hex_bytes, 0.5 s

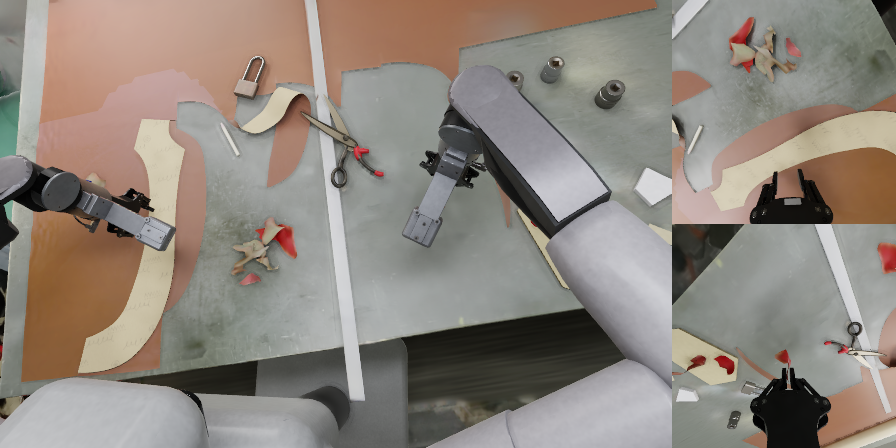R 90 730 291, -2 99 11, -87 -7 49, 5. L -483 787 263, -1 99 12, -45 11 -89, 36. Camera 852, -12 95 29, 99 13 0

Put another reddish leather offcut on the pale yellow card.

6354F57E37D579E99BFFF9BE79C8377AE8227BC7B9
